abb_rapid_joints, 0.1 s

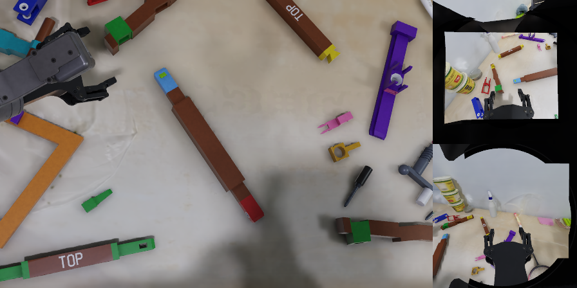R joints -1 8 33 -125 -6 49 54, 472 -324 264, 93 27 -25, 28 -96 1, 72. L joints 4 56 -9 -110 -23 24 -53, 454 248 185, 57 -65 -50, -81 -52 -26, 68. Camera 178 198 848, 24 -18 -96, 1 -98 18
T_ROB_R: MoveAbsJ [-0.8,8.5,33.2,-125.0,-6.4,48.7,54.2], vmax, fine, tool0;
T_ROB_R: g_MoveTo 72.4;
T_ROB_L: MoveAbsJ [4.4,55.8,-8.6,-110.3,-23.0,24.1,-53.0], vmax, fine, tool0;
T_ROB_L: g_MoveTo 68.3;

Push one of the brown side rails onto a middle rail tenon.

T_ROB_L: MoveAbsJ [-6.3,58.8,2.7,-105.6,-19.8,19.8,-59.3], vmax, fine, tool0;
T_ROB_L: g_MoveTo 67.3;
